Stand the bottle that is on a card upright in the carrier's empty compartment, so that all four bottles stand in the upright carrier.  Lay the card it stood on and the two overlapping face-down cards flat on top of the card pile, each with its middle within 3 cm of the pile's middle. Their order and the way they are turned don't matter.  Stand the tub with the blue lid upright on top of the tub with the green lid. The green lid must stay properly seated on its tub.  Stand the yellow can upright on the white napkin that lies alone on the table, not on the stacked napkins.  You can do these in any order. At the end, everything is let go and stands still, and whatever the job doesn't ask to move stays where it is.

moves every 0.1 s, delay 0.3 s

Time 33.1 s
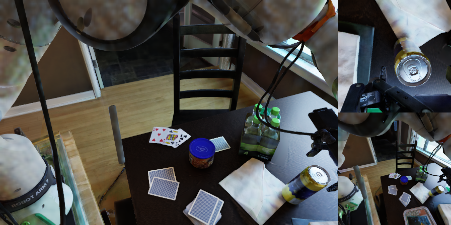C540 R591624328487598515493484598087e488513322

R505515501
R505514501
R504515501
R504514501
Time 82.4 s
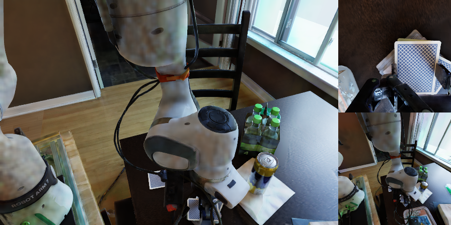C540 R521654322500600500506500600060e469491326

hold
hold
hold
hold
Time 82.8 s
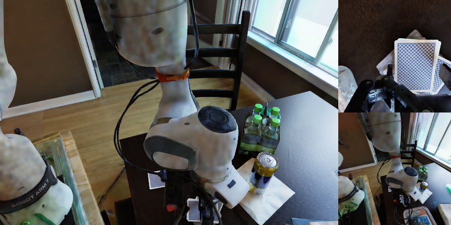C540 R521654322500600500506500600070e468490327

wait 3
R498490503
R495478505500499500500
R484466517500496500500
R473456527499493500500
R464460536499492500500
R459467539499493500500
R458476538500494500500
R468484526500497500500
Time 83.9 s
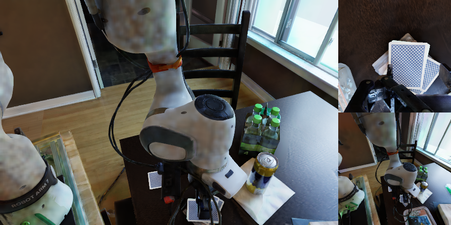C540 R518648326499600500501500600070e462486328

R470491524499497500500
R471497525499497499500
R468500530499496499500
R476501525499498498500
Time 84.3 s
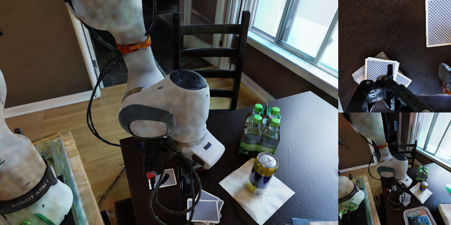C540 R507642337499600501493499600070e451480330

R479506525499497498500
R483510522500497498500
R485514520500497498500
R487516517500498498500
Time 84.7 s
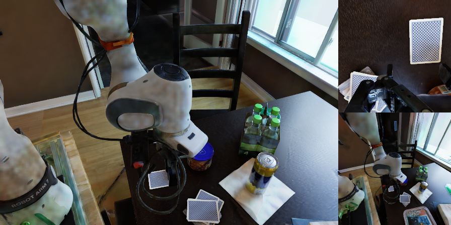C540 R498642344497600500488500599070e448479332

R491516512
R496517507
R500517504
R502516503
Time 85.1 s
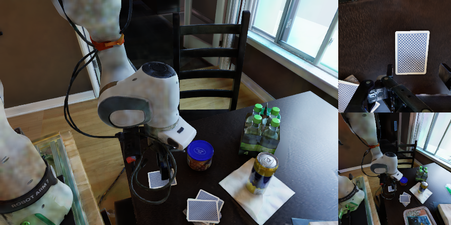C540 R492645351498600501483499598070e449480335

R503516503
R504516504
R504515504
R505514505
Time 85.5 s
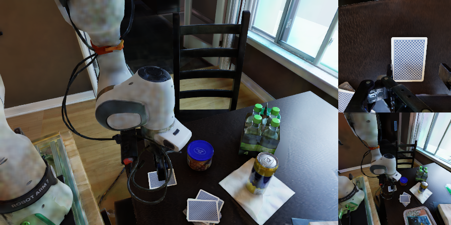C540 R490648351498600500482499598070e452482337

R507512505
R508509505
R508507504
R508506504
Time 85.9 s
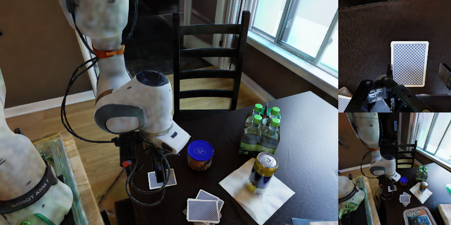C540 R489650351498600500482500598070e454483337

R507506504
R507505504
R506505504
R504504503
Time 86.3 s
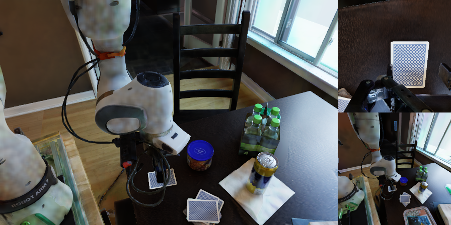C540 R489651351498600500482500598070e456484338

R502503502
hold
hold
hold
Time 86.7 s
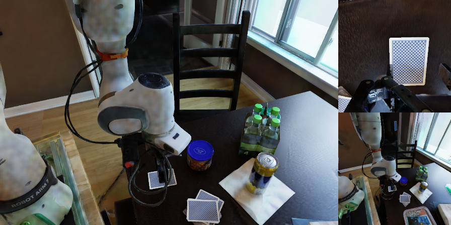C540 R491652352499600500484500599070e457485339

hold
hold
hold
hold
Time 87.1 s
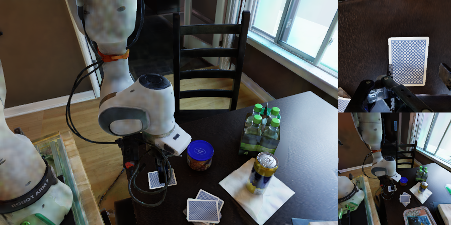C540 R491653352499600500484500599070e458486339

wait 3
R500503497
R500507495
R500510493
R499512492
R499514492
R499515494
R500515495
R501514497
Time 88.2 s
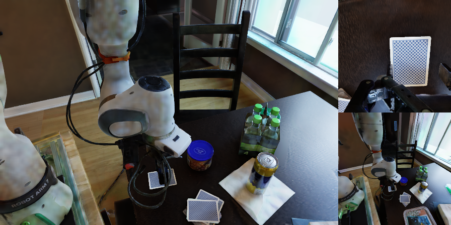C540 R491654351500600500486500599070e460487339

R502513498500497501500
R502511499500497501500
R503509499500497501500
R503507498501497500500
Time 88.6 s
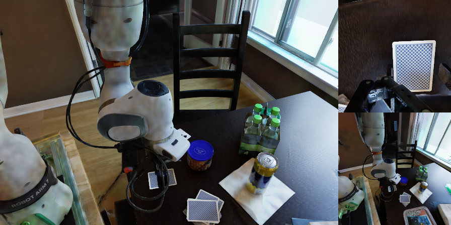C540 R490656351500600500486500599070e462489339

R503506498501497500500
R502506498500497500500
R501506497500497501500
R501505498500497501500
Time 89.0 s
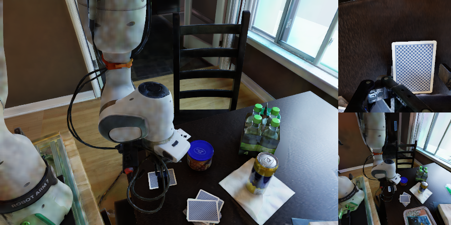C540 R491658351500600500486500599070e464490340

R502504498
R502502498500499500482
R501501499500499500482
R500500500500499500486
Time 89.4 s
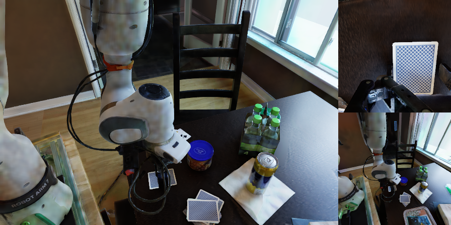C540 R491659351499600500484500599070e465490339

R500500500500500500494
R500500500500500500494
R500500500500500500494
hold
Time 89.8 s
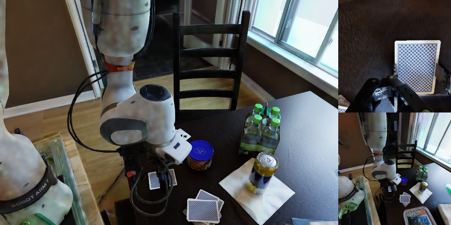C540 R491659350500600500484500599059e465490339

R501494499500496500490
R501488499500493500490
R508478492500487500490
R513468486500483500490
R523459475500480500490
R531453467500478501490
R533456464500479501490
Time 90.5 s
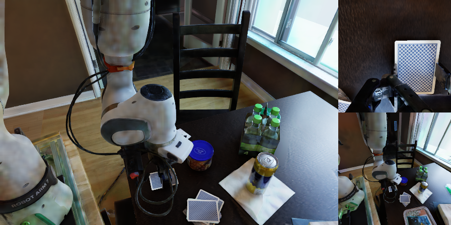C540 R493658349500600500475500597059e464489337

R532462464500480501490
R528469469500482501490
R527480471500483501490
R528488472500483501490
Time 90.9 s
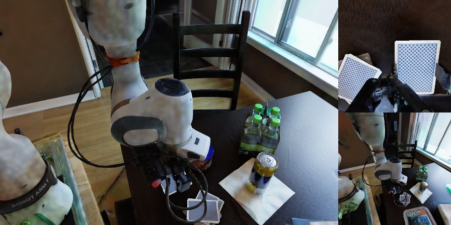C540 R503648340501600500454500589059e458484330

R526494474500484501490
R523504478500485502490
R519513484500487502490
R515518490500489503490
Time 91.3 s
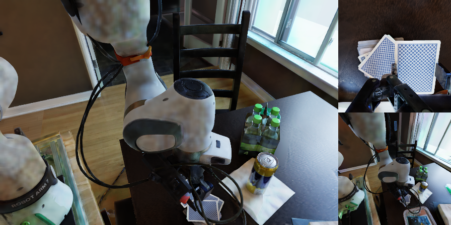C540 R513643329502600500439501579059e456482324

R513519494500491502490
R510518498500494502490
R507515501500497501490
R505512503
